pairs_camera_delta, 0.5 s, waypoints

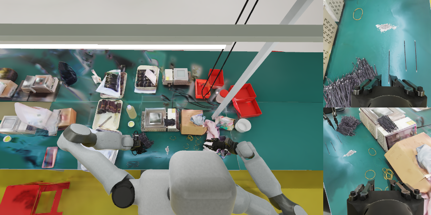R 317 263 1164, -57 7 82, 47 -79 40, 32. L -121 341 1262, 42 37 83, 6 90 -43, 20. Camera 1330, 0 -44 -90

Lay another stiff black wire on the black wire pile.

R: position x=+0 y=+0 z=+0 grip=+1 | L: position x=+10 y=+12 z=+6 rotation rx=+0.1 ry=+1.1 rz=+2.2 grip=+1
